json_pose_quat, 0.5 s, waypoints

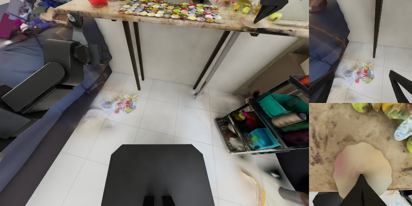R 683 -380 15, 30 -7 -95, -21 -98 0, 0. L 611 280 -84, 84 11 -53, 4 -99 -14, 99. Base. Camera 221 23 157, 51 -1 -86, -1 -100 1
{"right": {"position": [0.683, -0.380, 0.015], "rotation": [0.018, 0.982, -0.106, 0.154], "gripper": 0.000}, "left": {"position": [0.611, 0.280, -0.084], "rotation": [0.072, -0.875, 0.019, -0.478], "gripper": 0.099}, "base": [0.000, 0.000, 0.000]}

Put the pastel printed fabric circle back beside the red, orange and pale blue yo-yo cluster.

{"right": {"position": [0.677, -0.377, 0.020], "rotation": [0.017, 0.984, -0.098, 0.150]}, "left": {"rotation": [0.070, -0.876, 0.019, -0.477]}, "base": [0.000, 0.000, 0.001]}
